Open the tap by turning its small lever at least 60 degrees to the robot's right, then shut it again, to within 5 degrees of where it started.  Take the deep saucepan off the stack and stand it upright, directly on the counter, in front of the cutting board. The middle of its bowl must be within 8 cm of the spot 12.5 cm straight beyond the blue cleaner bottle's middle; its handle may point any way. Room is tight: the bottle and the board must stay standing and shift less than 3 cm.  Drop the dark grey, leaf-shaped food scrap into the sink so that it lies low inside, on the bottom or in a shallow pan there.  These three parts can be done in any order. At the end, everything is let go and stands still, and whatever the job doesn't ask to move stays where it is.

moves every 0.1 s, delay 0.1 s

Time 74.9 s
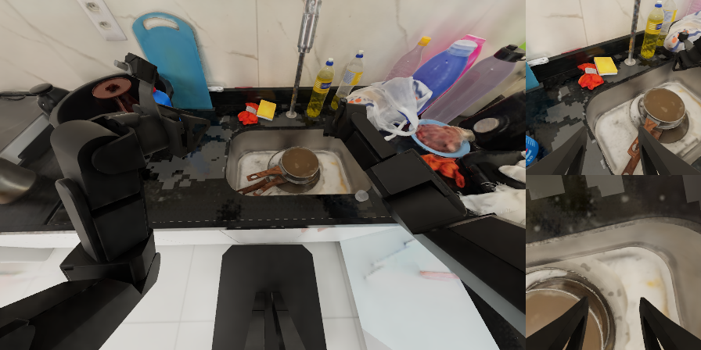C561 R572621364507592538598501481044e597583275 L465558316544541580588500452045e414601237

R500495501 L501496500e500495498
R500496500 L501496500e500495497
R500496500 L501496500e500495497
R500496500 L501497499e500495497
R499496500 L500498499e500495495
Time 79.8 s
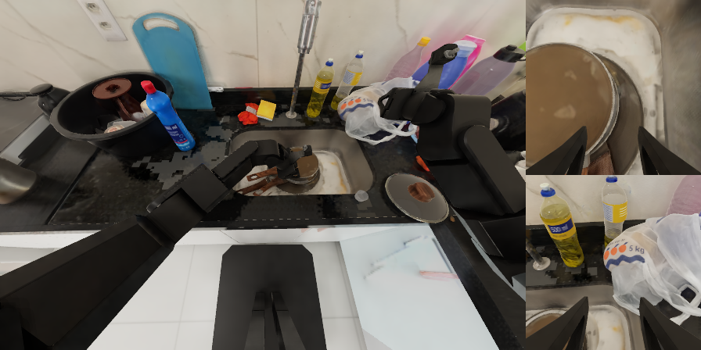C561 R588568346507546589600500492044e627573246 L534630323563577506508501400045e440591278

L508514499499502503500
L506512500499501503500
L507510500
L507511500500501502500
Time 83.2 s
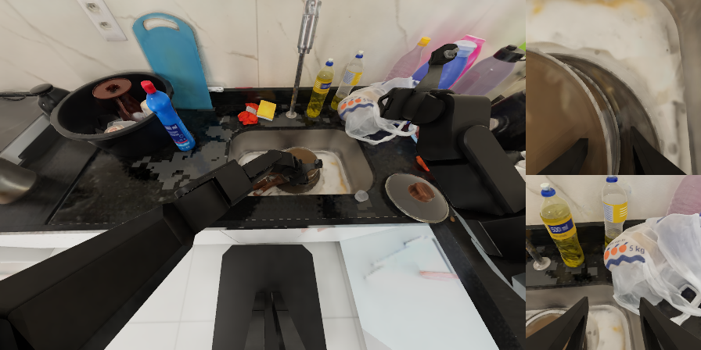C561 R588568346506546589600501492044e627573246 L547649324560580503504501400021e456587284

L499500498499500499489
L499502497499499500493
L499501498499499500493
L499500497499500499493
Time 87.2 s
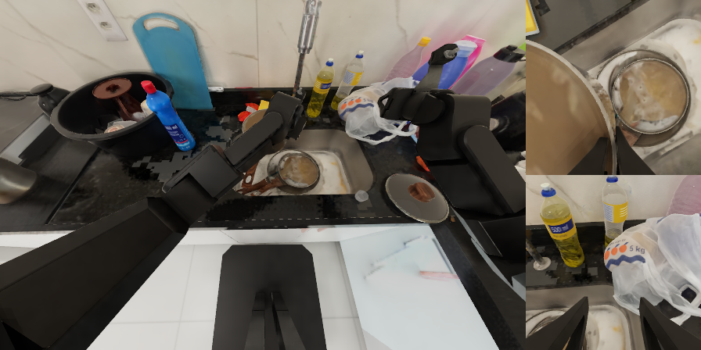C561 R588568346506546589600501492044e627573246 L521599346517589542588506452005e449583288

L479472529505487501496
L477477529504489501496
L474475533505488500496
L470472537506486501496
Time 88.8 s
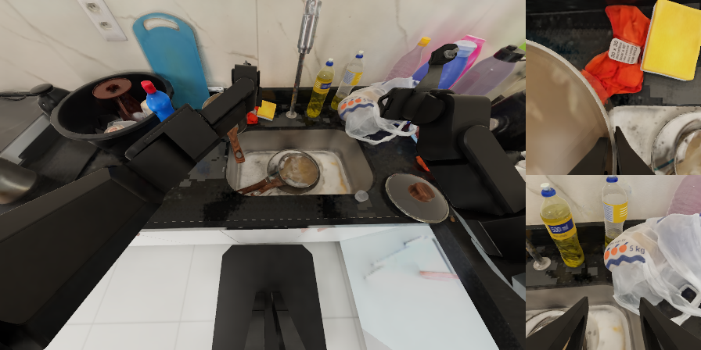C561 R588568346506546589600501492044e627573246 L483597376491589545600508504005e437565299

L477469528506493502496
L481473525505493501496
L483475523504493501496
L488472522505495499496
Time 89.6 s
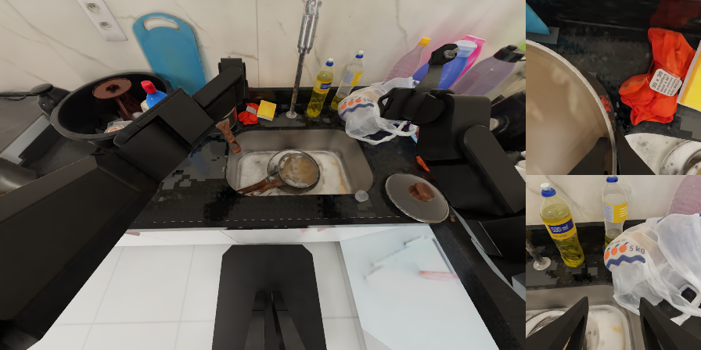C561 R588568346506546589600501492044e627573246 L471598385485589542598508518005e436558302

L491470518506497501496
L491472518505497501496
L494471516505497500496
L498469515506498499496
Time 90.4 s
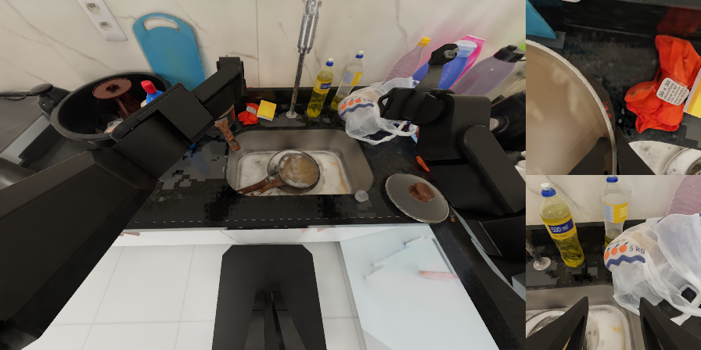C561 R588568346506546589600501492044e627573246 L468597387483589542598509520005e436555304

L498475511505499501496
L500488505
L500497501
L500498501
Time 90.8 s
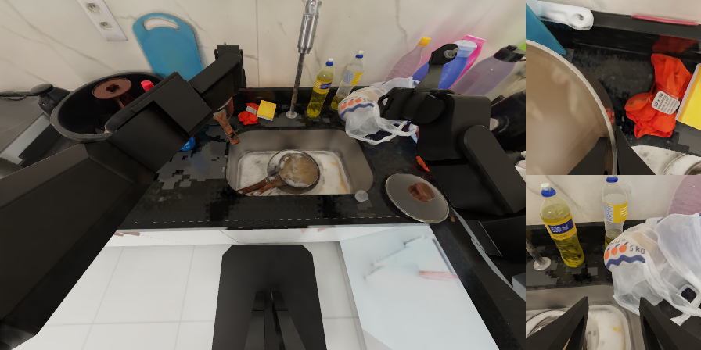C561 R588568346506546589600501492044e627573246 L468591390482587546597509521005e436552305

L501498501
L501498500
L501498500
hold
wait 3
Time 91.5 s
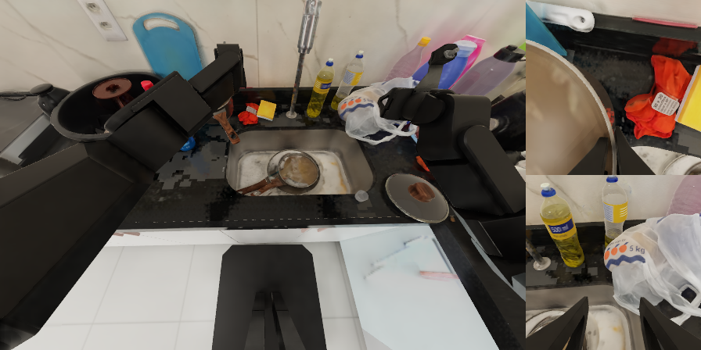C561 R588568346506546589600501492044e627573246 L468590390482587546597509521005e436552305

hold
L490507500
L480515501498500499496
L469522500496499499496
L464528498495497499496
L475522496496497500496
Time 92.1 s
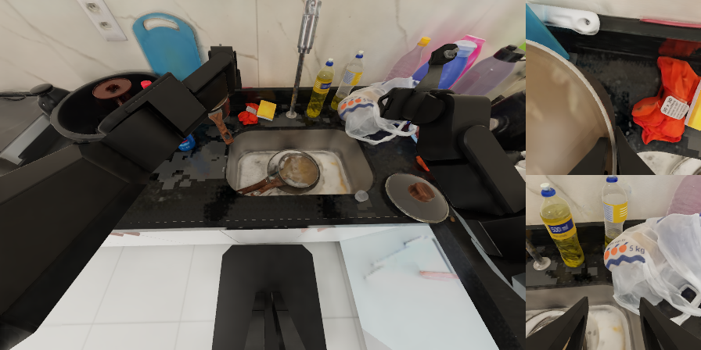C561 R588568346506546589600501492044e627573246 L462593391484587546598508519005e433552304

L481520496497498500496
L486518498
L484519497497499499496
L482521496496498499496
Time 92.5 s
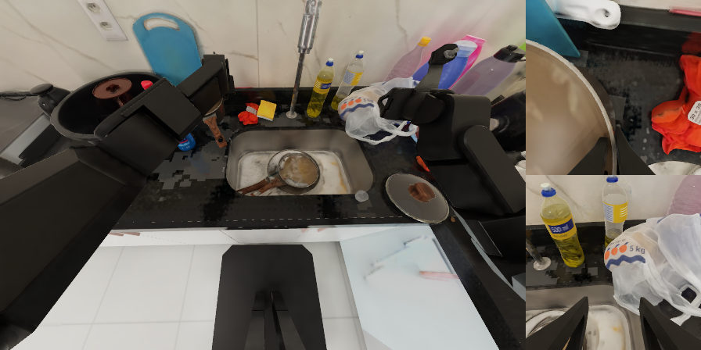C561 R588568346506546589600501492044e627573246 L456598392483588544598509519005e431554303

L485520496497497500496
L490518496
L494515496
L497515496
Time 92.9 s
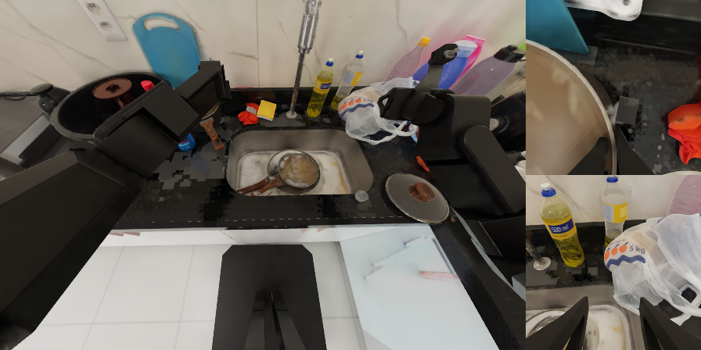C561 R588568346506546589600501492044e627573246 L452602392482589542597510521005e430555302

L499515496
L500516495
L501517495
L501513496
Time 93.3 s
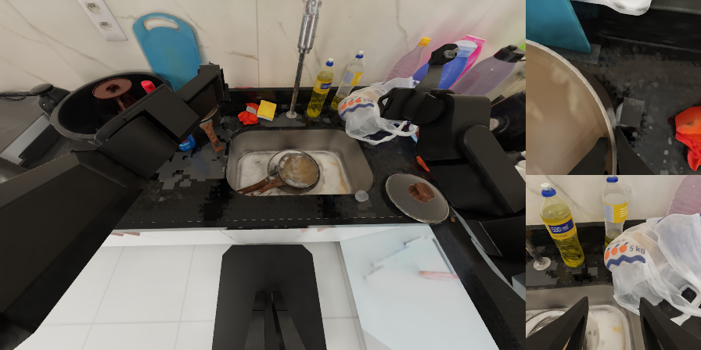C561 R588568346506546589600501492044e627573246 L451605392481589542597510522005e430556302

L502511496
L503511495
L503511495
L503511495
L503511495
L503509496
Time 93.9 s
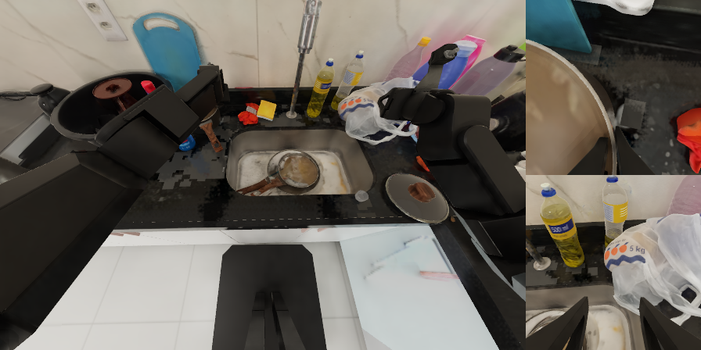C561 R588568346506546589600501492044e627573246 L450605392482589543597510522005e430556302

L503509496
L503508496
L502508496
L502507496
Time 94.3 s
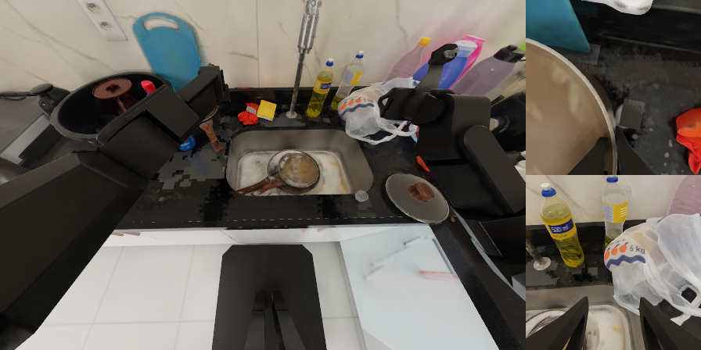C561 R588568346506546589600501492044e627573246 L451605392482589543597509522005e430556302

L500506496
L498504497
L499504497
L499504497
L499504497
L499504497
L499504497
L499504498
L499504498
L498504497
L498504497
L499504497499500500533
L499504497499500500533
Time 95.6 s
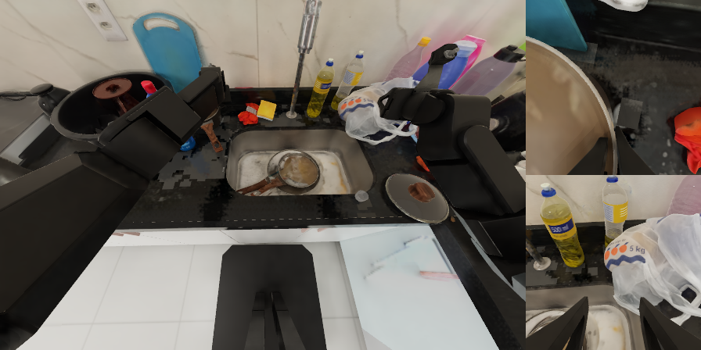C561 R588568346506546589600501492044e627573246 L451607392483589542597509522008e431557302

L498499500500500500526
L498487507503500500507
L498486507
L499487506
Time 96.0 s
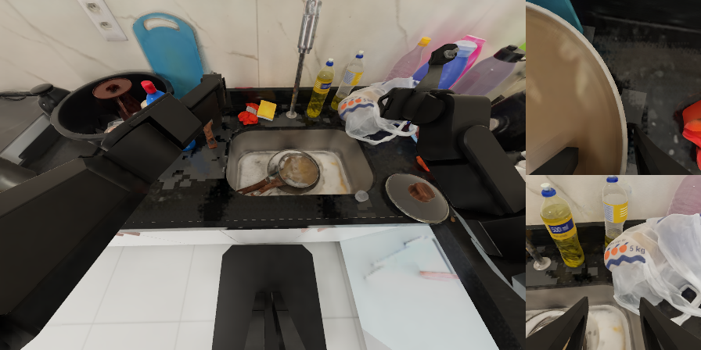C561 R588568346506546589600501492044e627573246 L452611389483590540597509521037e431558301

L500489505
L499474503
L499459501
L503444495507503501500
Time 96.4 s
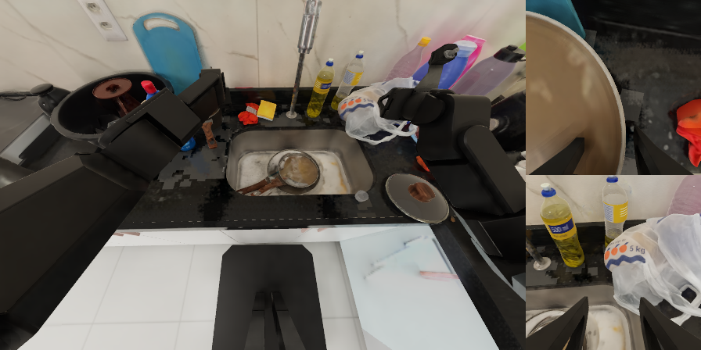C561 R588568346506546589600501492044e627573246 L452606389484591538597508522037e429557301

L507443486511505501500
L516455469514509500500
L521466458516511500500
L526474449515513500500
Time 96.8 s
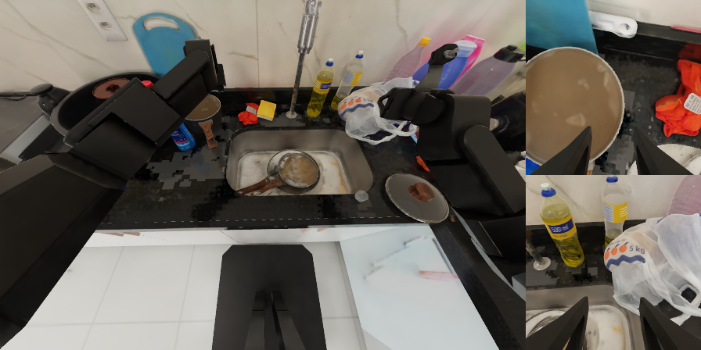C561 R588568346506546589600501492044e627573246 L453584383485584553598505521037e419554298

L527471449516512499500
L527466450517511499500e475498485
L526468449516511499500e478493489
L516481467509509501500
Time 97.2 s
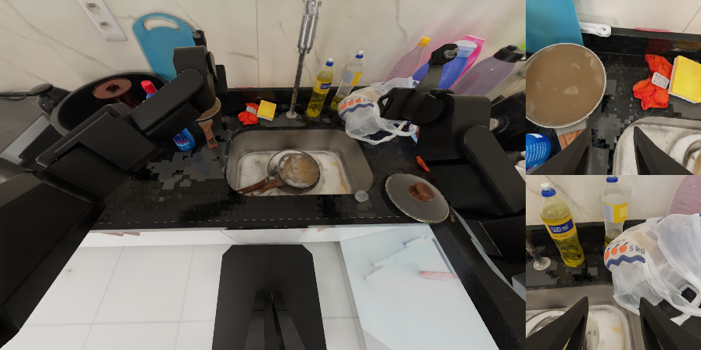C561 R588568346506546589600501492044e627573246 L461573365493571570599500510037e409557291

L509492486503505500500
L502501496
L500503498
L500502498
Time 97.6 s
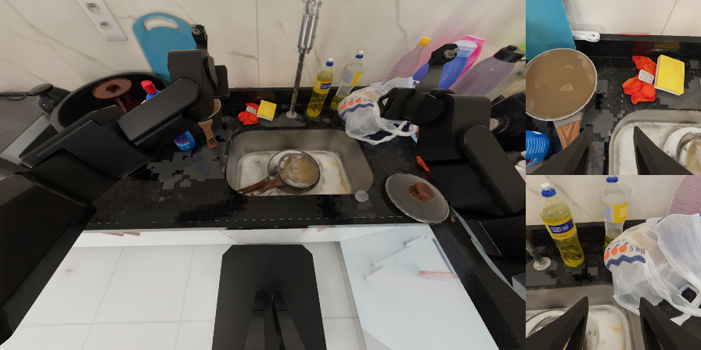C561 R588568346506546589600501492044e627573246 L465569360497567574600499505037e406556290

L500502498
L499501498
L499500499
hold
hold
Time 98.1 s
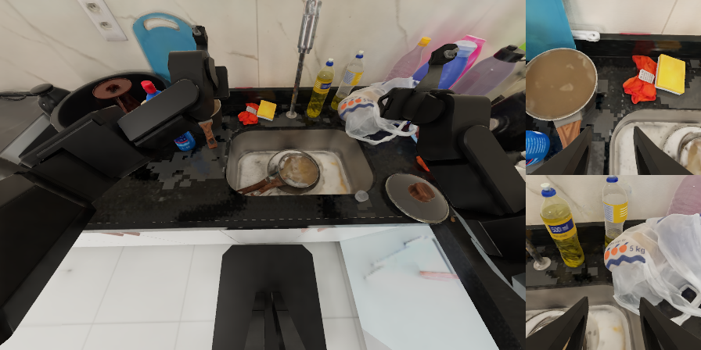C561 R588568346506546589600501492044e627573246 L464569360497567574600500505037e406556290

hold
hold
hold
hold
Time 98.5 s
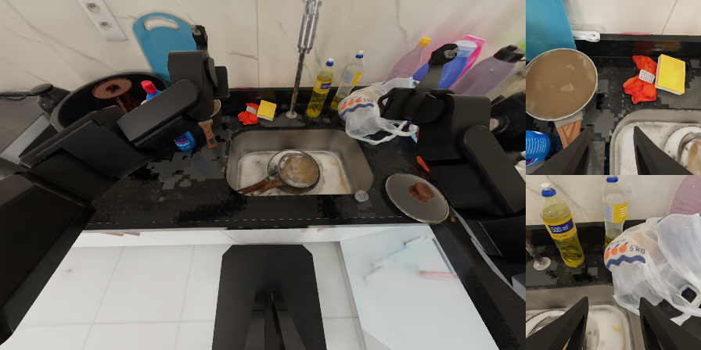C561 R588568346506546589600501492044e627573246 L464569360497567575600500505037e406556289

hold
hold
hold
hold
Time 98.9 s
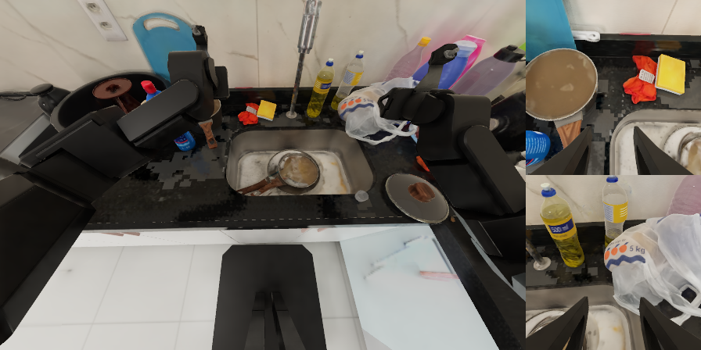C561 R588568346506546589600501492044e627573246 L464569360497567574600500505037e406556289

hold
hold
hold
hold
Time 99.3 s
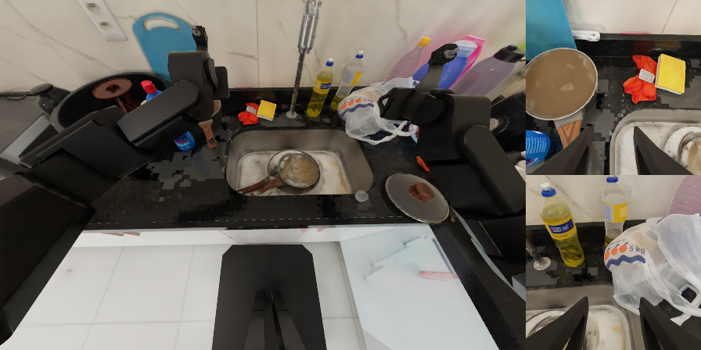C561 R588568346506546589600501492044e627573246 L464569360497567574600500505037e406556289

done
